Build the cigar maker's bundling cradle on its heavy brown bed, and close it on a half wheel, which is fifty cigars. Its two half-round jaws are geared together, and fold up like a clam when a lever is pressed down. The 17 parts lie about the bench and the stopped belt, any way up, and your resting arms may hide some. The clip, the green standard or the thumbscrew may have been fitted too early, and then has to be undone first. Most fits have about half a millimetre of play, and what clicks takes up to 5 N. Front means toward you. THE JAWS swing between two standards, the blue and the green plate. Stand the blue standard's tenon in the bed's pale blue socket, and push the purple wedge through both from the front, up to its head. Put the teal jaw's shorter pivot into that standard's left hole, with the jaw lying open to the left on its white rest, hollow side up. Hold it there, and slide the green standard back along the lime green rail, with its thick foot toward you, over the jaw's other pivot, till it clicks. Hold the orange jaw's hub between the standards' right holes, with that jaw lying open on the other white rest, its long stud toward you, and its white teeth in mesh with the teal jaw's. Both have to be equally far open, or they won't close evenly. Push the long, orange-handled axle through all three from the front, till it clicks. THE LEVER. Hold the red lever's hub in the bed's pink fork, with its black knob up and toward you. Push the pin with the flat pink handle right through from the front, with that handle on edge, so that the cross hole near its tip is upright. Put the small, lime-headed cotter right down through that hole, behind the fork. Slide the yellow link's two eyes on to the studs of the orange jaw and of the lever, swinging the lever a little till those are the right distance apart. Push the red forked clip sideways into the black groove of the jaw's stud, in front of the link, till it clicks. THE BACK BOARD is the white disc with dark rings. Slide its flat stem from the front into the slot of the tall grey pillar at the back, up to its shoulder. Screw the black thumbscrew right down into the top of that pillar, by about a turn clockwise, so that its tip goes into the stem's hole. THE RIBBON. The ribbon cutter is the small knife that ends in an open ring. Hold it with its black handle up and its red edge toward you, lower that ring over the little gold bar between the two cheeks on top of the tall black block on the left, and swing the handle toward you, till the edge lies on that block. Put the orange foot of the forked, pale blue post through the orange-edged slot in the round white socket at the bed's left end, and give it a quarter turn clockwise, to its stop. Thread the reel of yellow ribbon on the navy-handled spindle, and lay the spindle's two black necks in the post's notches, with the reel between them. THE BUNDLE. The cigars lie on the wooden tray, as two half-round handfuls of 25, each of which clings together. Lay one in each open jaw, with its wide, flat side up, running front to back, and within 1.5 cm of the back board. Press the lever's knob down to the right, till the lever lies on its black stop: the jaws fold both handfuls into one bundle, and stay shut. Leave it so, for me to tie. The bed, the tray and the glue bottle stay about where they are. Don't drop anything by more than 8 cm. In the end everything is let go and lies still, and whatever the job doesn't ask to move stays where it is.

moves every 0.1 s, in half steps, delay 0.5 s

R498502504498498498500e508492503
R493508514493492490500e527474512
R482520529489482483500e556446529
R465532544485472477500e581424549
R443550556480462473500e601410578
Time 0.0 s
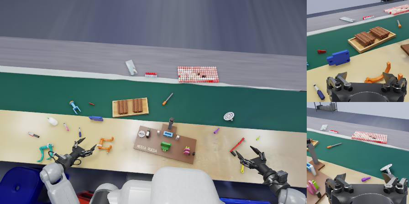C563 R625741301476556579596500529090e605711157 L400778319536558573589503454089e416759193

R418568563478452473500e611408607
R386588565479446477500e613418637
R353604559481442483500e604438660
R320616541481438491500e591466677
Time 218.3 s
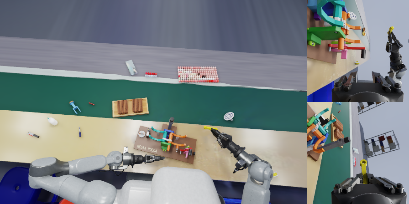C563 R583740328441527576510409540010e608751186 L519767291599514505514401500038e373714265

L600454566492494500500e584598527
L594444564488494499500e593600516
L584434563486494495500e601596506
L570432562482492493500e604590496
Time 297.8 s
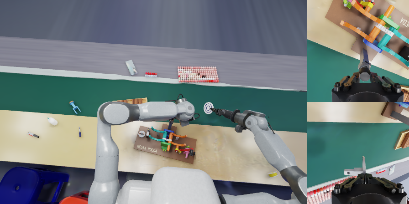C563 R592761369452567556413454480005e644678242 L531762350495598521406502467025e456656317

R417518395508426463496e458432539
R448522403504436468496e462442530
R471518424502452474496e467456524
R487512453501472482496e479472513
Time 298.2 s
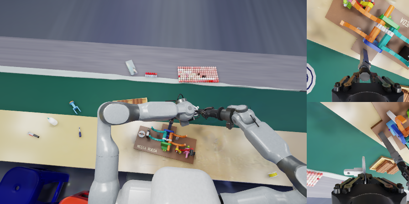C563 R565755360444572540428481433005e639666251 L531762350495598521406502467025e456656317

R495504480500488492496e491488509
R498502496
hold
hold
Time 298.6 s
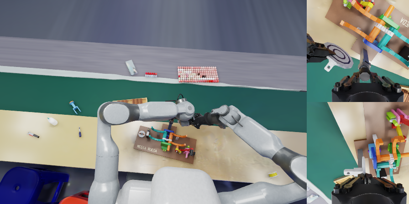C563 R551759341448583518466498406005e632655258 L531762350495598521406502467025e456656317

hold
hold
R510504505496504502496e504506500
R537518514489518511496e514520495
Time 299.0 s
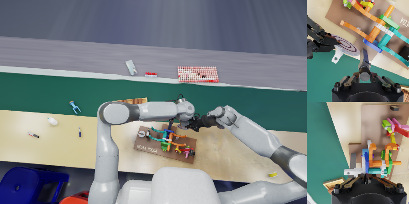C563 R550760336451586513474500403005e630652259 L531762350495598521406502467025e456656317

R576538523477538519496e525540490
R620562525466556528496e537560482
R660584520460568535496e542574473
R691602506460576535496e544582465
R713616483462578532496e541584457
R720618456466576530496e535580452
R714614435472572526496e529572448
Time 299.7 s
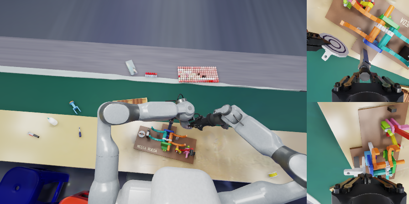C563 R559764340445583513459487410005e633657258 L531762350495598521406502467025e456656317

R692600422477562517496e523560450
R652578427485548511496e516546459
R593546450490530507496e508528473
R539520476496514502496e503512488
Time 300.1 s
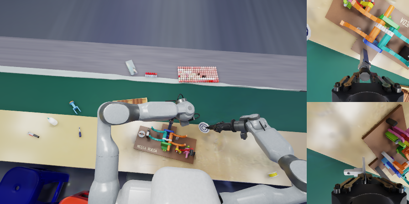C563 R594782340435572523430454446005e640671252 L531762350495598521406502467025e456656317

R508504496
hold
hold
hold
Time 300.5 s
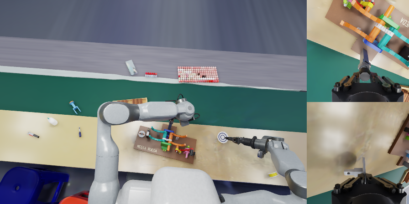C563 R627798327438569537422440482005e644682244 L531762350495598521406502467025e456656317

R498498500498500502496
R500498498496498500496
R500504498
R500506500e502512494
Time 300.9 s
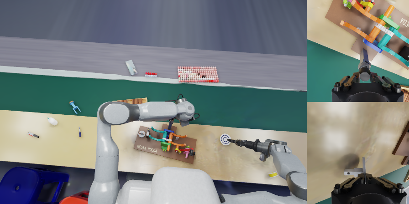C563 R630800325440570539421440485005e644683243 L531762350495598521406502467025e456656317

R500510498e503516492
R502512498
R502514496
R502514498
R502506500
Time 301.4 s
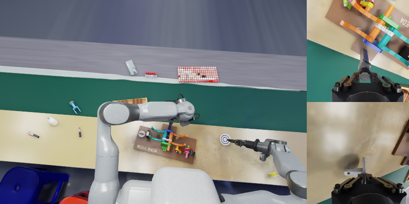C563 R630800325439570537422440485005e644683244 L531762350495598521406502467025e456656317

hold
hold
hold
hold
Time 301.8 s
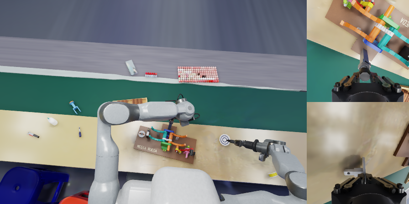C563 R630802325439570538422440485005e644685243 L531762350495598521406502467025e456656317

R500500500500500500514
R500500500500500500508
R500500500500500500506
hold
hold
